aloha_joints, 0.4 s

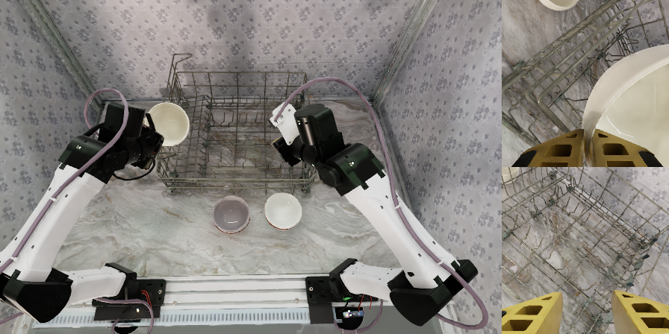R joints 33 70 83 -50 8 -14, 306 -136 332, 74 31 -60, 55 -79 27, 34. L joints -24 74 84 -57 -9 -76, 324 196 291, 66 -10 -74, 60 -51 61, 3. Camera -119 -48 902, 51 0 -86, -2 -100 -1
[-0.425, 1.300, 1.460, -0.999, -0.159, -1.319, 0.04, 0.573, 1.229, 1.451, -0.865, 0.140, -0.244, 0.37]

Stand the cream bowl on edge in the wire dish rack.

[-0.664, 1.245, 1.407, -0.850, -0.399, -1.386, 0.00, 0.629, 1.264, 1.542, -0.922, 0.181, -0.304, 0.36]
